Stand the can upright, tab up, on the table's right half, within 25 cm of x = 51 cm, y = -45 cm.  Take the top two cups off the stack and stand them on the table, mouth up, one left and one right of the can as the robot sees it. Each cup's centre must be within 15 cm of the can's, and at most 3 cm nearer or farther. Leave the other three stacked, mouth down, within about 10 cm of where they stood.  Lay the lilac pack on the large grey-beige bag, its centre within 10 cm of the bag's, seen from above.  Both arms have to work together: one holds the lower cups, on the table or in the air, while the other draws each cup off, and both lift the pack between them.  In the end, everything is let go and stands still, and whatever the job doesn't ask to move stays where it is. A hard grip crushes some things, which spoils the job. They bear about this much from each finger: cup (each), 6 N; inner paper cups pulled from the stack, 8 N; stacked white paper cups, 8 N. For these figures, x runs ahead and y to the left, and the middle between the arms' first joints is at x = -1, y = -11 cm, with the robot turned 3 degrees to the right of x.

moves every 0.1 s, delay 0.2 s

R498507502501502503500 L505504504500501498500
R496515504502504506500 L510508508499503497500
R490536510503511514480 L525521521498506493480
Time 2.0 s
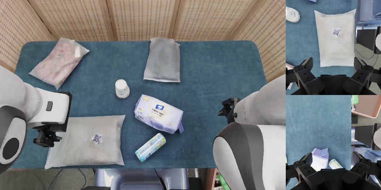C569 R568638275502600500498500400085e563551157 L441637277500600500499500400085e439552159

R486556514504517521480 L539533532496510488480
R483581518505522527482 L551546543494513485482
R480598520505524531500 L556554551492514484500
R477612520504522530500 L558557556492515483500
R478621519502520526500 L558558559491515483500
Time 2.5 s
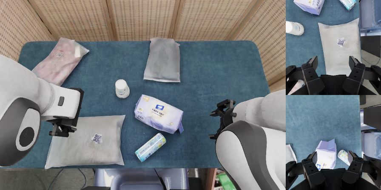C569 R563651280480597511480507402065e566550163 L452643284512599500490502401065e437548169

R485609515499515517500 L557559560492516484500
R491596514498510509500e478501636 L557560560493516484500
R498572514498506502500e472505606 L558570558494515485500
R502550514498503499500e474508578 L559579556494515485500
R503531512498501498500 L551585546495512488500
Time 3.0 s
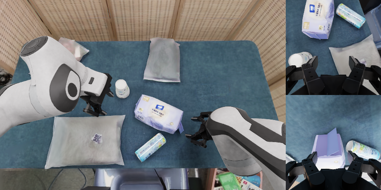C569 R554684284453586523458501409065e572544194 L473662302534593489471499404065e441545206

R502516509 L544588538496510490500
R499506507 L531570526497506494500
R498503504 L520550516499504496500
R497503502 L511525511
R497503501 L507508508
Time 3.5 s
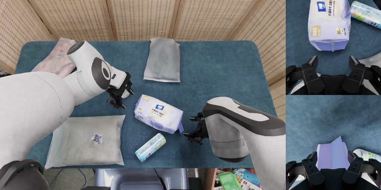C569 R555693287455587522456500410065e566546210 L489692315544587478458498409065e451557238

R498504500 L504500506
R498504500 L504499504
R499504500 L503501502
R499504500 L502502501
R500503501 L502502501
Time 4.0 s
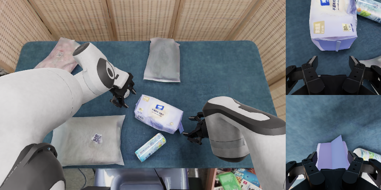C569 R555693287455586523456501410065e566546211 L491694317544587478457499410065e452560242

L501502500
L500502500
L500503500
L500503500
L500503500
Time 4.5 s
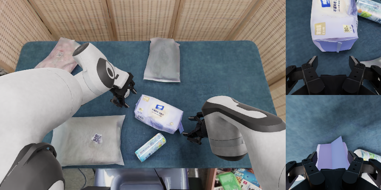C569 R555694287455587522457500410065e565546212 L491694317545587479457500410065e452560243

L500502500
hold
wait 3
R498502500 L502503500
R497505501 L504506499
R493514504 L508515497
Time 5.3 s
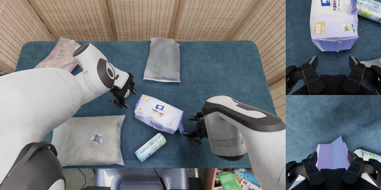C569 R554694287455586522456500410065e565546213 L491694317545587479457500410065e452560243

R490523507 L512522496
R489527508 L513525495
R490528508 L513524495
R491522508 L512516496
R492515507 L511508497
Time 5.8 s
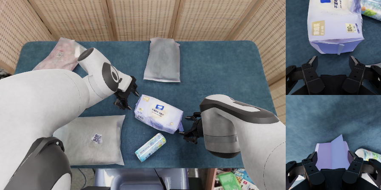C569 R551699289454586524456501410065e562548218 L495701316546586479457500410065e453562246

R491508508 L512501497
R488503509 L514498497
R488501508 L514498496
R488501508 L515498494
R490501507 L514498493
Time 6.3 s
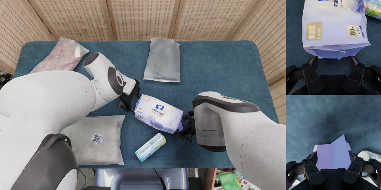C569 R547702291454586522457500410065e559550224 L498703315546586479457500410065e454564247

R491501507 L513498492
R492500507 L513497491
R492499507 L512496490
R492494507 L512491490
R491490507 L511487490
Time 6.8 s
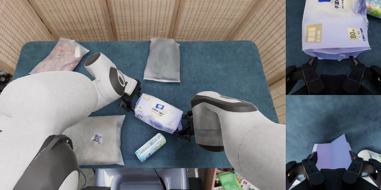C569 R547702291455586522457500410065e558550224 L499703316545587480457502410065e455564247

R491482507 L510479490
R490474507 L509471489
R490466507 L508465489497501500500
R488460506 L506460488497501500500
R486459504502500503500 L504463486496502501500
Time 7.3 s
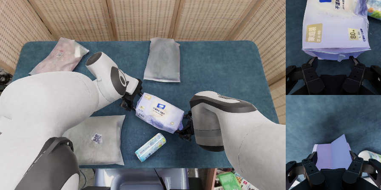C569 R548701291457588521456500410065e559549222 L501701317546587482458503409065e455563246

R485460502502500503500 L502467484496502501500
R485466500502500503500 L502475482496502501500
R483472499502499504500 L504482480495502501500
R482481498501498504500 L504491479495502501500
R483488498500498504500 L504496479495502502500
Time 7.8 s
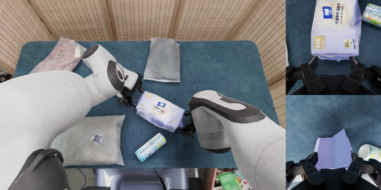C569 R549695293459588522455501411065e561547216 L500693318546587483459504409065e454560242

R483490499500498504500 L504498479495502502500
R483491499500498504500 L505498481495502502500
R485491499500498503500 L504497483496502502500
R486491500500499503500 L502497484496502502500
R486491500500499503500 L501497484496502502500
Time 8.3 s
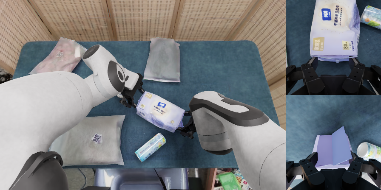C569 R548694293457588523455501411065e562547215 L501692317546587482458503409065e454559241

R486491500500499503500 L501497484496502502500
R486491500500499503500 L501497484496502502500
R486491500500499503500 L501497484496502502500
R486491500500499503500 L501497484496502502500
R486491500500499503500 L501497484496502502500
R486491500500499503500 L501497484496502502500
R486491500500499503500 L501497484496502502500
R486491500500499503500 L501497484496502502500
R486491500500499503500 L501497484496502502500
R486491500500499503500 L501497484496502502500
R489491499 L500497487496502502500
R492491498 L499497490496503502500
R499491497500501503500 L496497497496504502500
R505491495500503503500 L493497503496506502500
R508494494500503503500 L492500506496506501500
R510498494500504502500 L491504509496505501500
R509507494500503502500 L491515508497504501500
R508517494 L490523506498503502500
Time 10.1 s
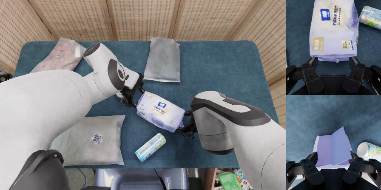C569 R549694292457587523454501411065e562547215 L501692317546587480456502410065e454560242

R508524494 L490530504498503502500
R508532495 L490533503499503502500
R507529497 L492528503499503502500
R506525500 L495522503
R503517504 L499513503
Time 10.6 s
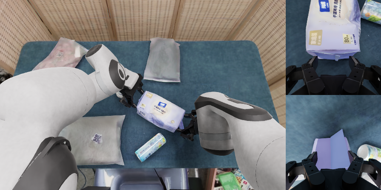C569 R549698291455586525452501412065e561548218 L500700318545586477454500411065e455564247

R499511507 L502506502
R495507509 L505503500
R491505510 L508502498
R491505510 L508502497
R490505510 L509502495
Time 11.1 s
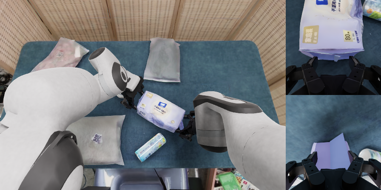C569 R548701291455586524452500412065e559550223 L501702318544586476454499411065e456566249

R490505510 L509502494
R490505510 L509502493
R490503509 L508500493
R490501509 L508498492
R490495509 L508493492
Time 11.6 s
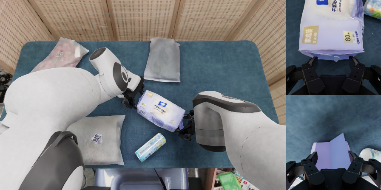C569 R548702292456586524452500412065e559550223 L502702318544587477454500411065e456566249

R490489509 L508487492
R490482509 L509480492
R489474510 L510472491
R487467510 L511466490
R485462510 L511461488
R483460507503499502500 L509462485497502500500
R482461503502499503500 L508464482496502500500
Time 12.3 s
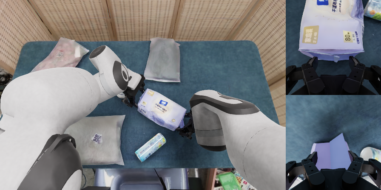C569 R549699293458588523451499413065e560549221 L502699320544587479454502411065e456564247

R482466501502499503500 L507470480496502501500
R482471500502498503500 L507476479495502501500
R484480501502498503500 L507486482495502501500
R486488502501498503500 L507493485495502501500
R486490502501498503500 L507495485495502501500
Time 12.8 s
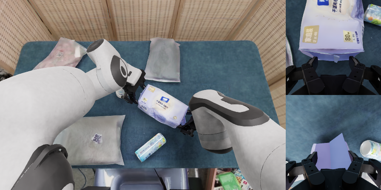C569 R549692294459588524451501413065e562547214 L503691321545587481454504411065e455561244

R486490503501498503500 L507495485495502501500
R486490503501498503500 L508494485495502501500
R486489503501498503500 L508494485495502501500
R486489503501498503500 L508494485495502501500
R486489503501498503500 L507494485495502501500
R486489503501498503500 L508494485495502501500
R486489503501498503500 L508494485495502501500
R486489503501498503500 L507494485495502501500
R486489503501498503500 L507494485495502501500
R486489503501498503500 L508494485495502501500
R486489503501498503500 L508494485495502501500
R486489503501498503500 L508494485495502501500
R488487504501498503500 L508492487495502501500
R489484505501498503500 L508489489495502501500
R489476505501498503500 L508481489495502501500
R489468505501498503500 L508474489495502501500
R486459506502498504500 L508464488495501501500
R484452505503498504500 L506457486496501501500
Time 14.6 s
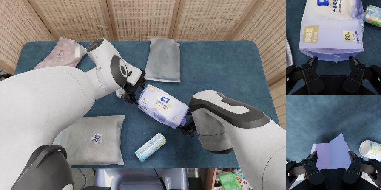C569 R550691294460589523451500413065e563546212 L503690321545587480454503411065e454560243

R475452501503497505500 L498457480496500501500
R467454498503495505500 L491460474495498501500
R454463493502491505500 L475470464495495501500
R443471490501488504500 L462478457495492501500
R429479487501485503500 L446484448495489500500
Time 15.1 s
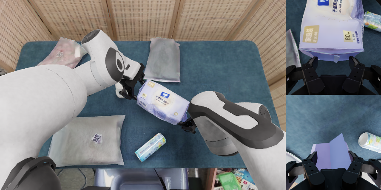C569 R547682296459588523452501412065e566544205 L501681322545587482456504410065e452557238

R420483485501483502500 L437486444496486500500
R414485485501482502500 L431486441497484499500
R411486486501481502500 L430486441499483498500
R410486488501481502500 L431485443500483497500
R410488490501482503500 L432485445501483497500
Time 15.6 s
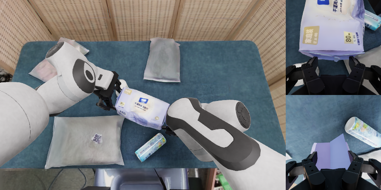C569 R523679290454588514471500404065e564544202 L472680307546588486473498404065e444549224

R410491491500482502500 L434485447501483497500
R409495491499482502500 L436485449501483497500
R408498491498482501500 L436486450501483498500
R407500491498482501500 L437486451501484499500
R411502491498482501500 L442487454501485499500
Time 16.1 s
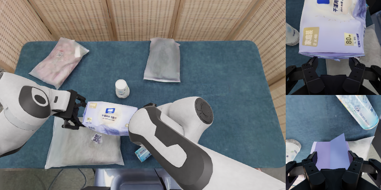C569 R495676285451587505494502400065e557545204 L441680290549587497497499400065e436545208

R415503491498483500500 L448488458502486498500
R428508492498485500500 L461493464502489498500
R437513493498487499500 L471499470501491498500
R453521494498491499500 L486508478501494498500
R463527496498493500500 L497516484500497498500
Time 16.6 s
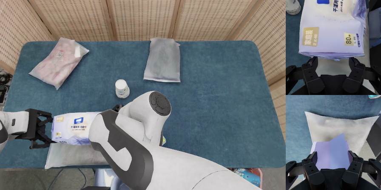C569 R469677281450586495512502401065e547548212 L416680276548588508517500401065e432544197

R473527497499495500500 L507520490
R479525499500496501500 L512523494499500497500
R483517501501497501500 L512520497499501497500
R485509501501498502500 L510516498498501497500
R488502502502498502500 L507509499499502497500
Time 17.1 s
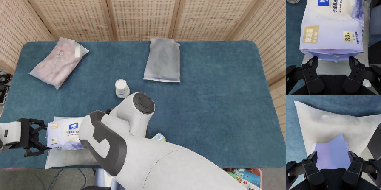C569 R465688280452587491517499401065e540552218 L412686272546588511521501402065e431544199

R492499502 L505503499499502496500
R493499502 L506501500500502496500
R493499502 L507499500500502496500
R493499502 L508499500500502497500
R493499502 L508499501500502497500
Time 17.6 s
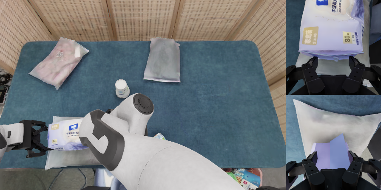C569 R464689280452587490518499402065e539553220 L411689271546588510521501402065e430544203

R493499502 L508499500499502497500
R493499502 L508499500499502497500
R494499502 L508499500499502497500
R494499502 L508499500499502497500
R494499502 L508499500499502497500
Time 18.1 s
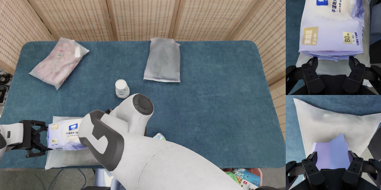C569 R464689280452587491518500402065e539553220 L411689271546588511521501402065e430545203

R494499502 L508499500499502497500
R494499502 L508499499499502497500
R494499502 L509499499499502497500
R494499502 L509499499499502497500
R495500502 L509499499499502497500
R495499502 L509499499499502497500
R495499502 L509499499499502497500
R499499503 L504499499499502497500
R504499504 L499499498499502497500
R514499505 L489499496499502497500
R525499507 L479499495499501497500
R529492507 L476492494499501497500
R532484506 L475485493
R534462505 L475465492
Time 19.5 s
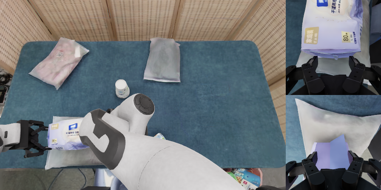C569 R465689281451587491520501402065e540552219 L408688272548587511521501402065e429545203

R536442503 L474446490
R547431501500502499520 L483430491498499501520
R558429498499503499520 L493419491499496502520
R579445496499503498518 L521432489497493503518
R595463495499503497506 L545450487495491505506
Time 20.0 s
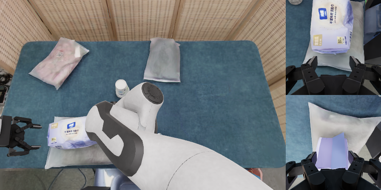C569 R471672284449586491521502402079e549548212 L402673272550586508518498402079e431545194

R609480494499503497500 L568473485492490506500
R615489493499503497500 L581491483490489507500
R617493492499503498500 L585500482489488508500
R615492492500503499500 L586503486491487508500
R613491491500508504500 L585502490492486508500
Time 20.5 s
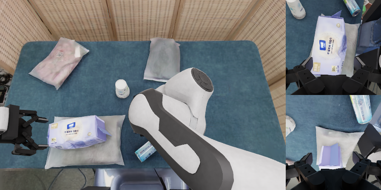C569 R499662287449586491519501402085e563544199 L424660272548588504526490404085e439546175

R610490491501513507500 L583502492493485508500
R608490489502519511500 L581501493493485508500
R607491488502523514500 L579501495493485508500
R604490486502525516500 L578502496493486508500
R600490487502526518500 L578503497492486508500
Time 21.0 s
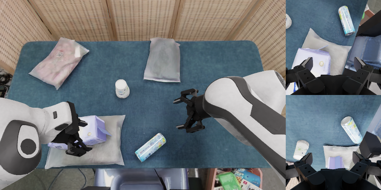C569 R539658291441581501504504400085e573544190 L460660270542591498540479411085e443549166

R594490489502527519500 L577512498492486508500
R590490493503527520500 L577522500491486507500
R576491495502523517500 L564540500492489505500
R565496497500519514500 L552555499493491504500
R543503497498512509500 L532565499494493503500
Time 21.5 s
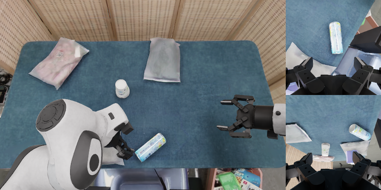C569 R579652291428563530466505406085e579545185 L496663266535594494555475420085e445548172

R526508497497506505500 L517568498496494502500
R512510496497502503500 L508557499497496502500
R507510494497501502500 L503545501
R505509493497501501500 L500527505
R505508492 L499514508
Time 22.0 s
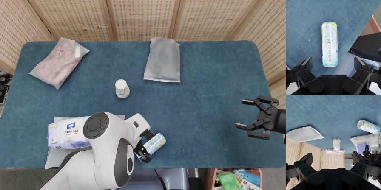C569 R589650292427557537456503410085e580545188 L505683263533594491559472425085e449544192

R505507492 L499505510
R505507493 L498501510
R505506493 L497500509
R504505493 L497501509
R503503494 L497501507
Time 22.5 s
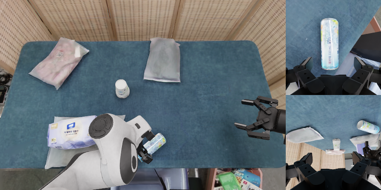C569 R590652292427557537456502410085e580545189 L506688263533594490559471425085e451544200

R501502496 L497501505
R499501497 L498502503
R499500498 L498502502
R499500498 L498502501
R499500498 L498501501
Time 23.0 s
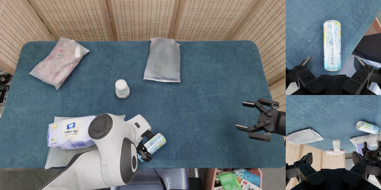C569 R591652291427557537455500411085e580545190 L505688264533594492560473425085e451544200

hold
hold
hold
hold
hold
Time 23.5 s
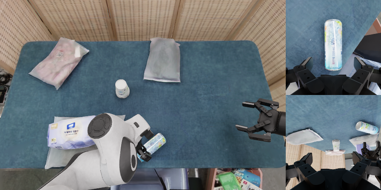C569 R591653291427558536455500411085e580545190 L505689264533594492560473425085e451544201

hold
L502503499
L503506499
L506516498
L509525498
L514536497
L518543495
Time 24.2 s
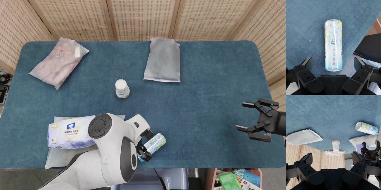C569 R591653290427558536456500410085e580545190 L505691265533594492560473425085e453545205

L519543495
L518540496
L515531497
L513523499
L510513500
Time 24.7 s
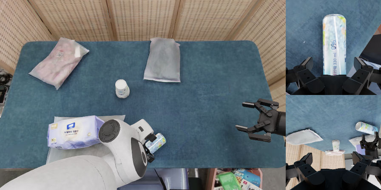C569 R591653290427558536456500410085e580545190 L509704263533594491560472425085e457549220

L508506500
L506501500
L504498500
L503497500
L503498500
